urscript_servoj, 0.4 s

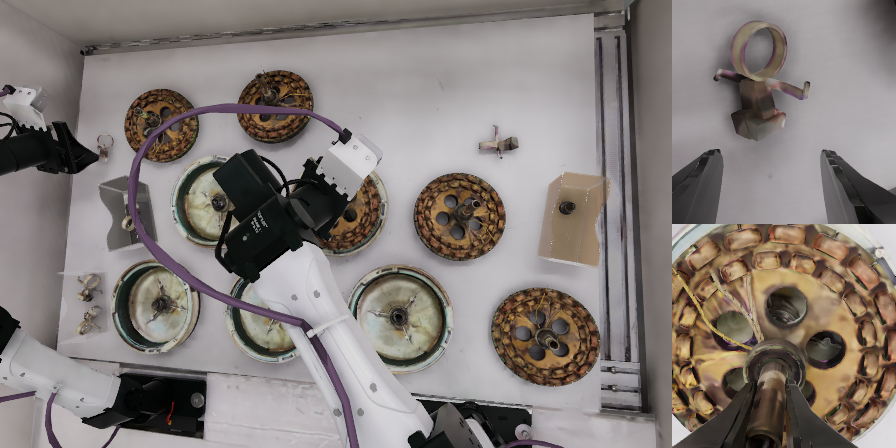R joints 37 116 105 -64 30 74, 380 -81 134, 46 -29 -84, -63 -77 -8, 14. L joints 23 130 112 -44 17 30, 497 473 70, 53 -11 -84, -20 -98 1, 45. Camera 292 -197 698, 9 19 -98, 2 -98 -19
servoj([0.6389, 2.0295, 1.8284, -1.1156, 0.5202, 1.2861]) # right
rq_move(216) # right
servoj([0.3999, 2.2713, 1.9597, -0.7714, 0.3045, 0.5179]) # left
rq_move(127) # left

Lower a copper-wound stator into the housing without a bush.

servoj([0.6422, 2.0584, 1.8303, -1.1152, 0.5236, 1.2887]) # right
rq_move(255) # right
rq_move(126) # left
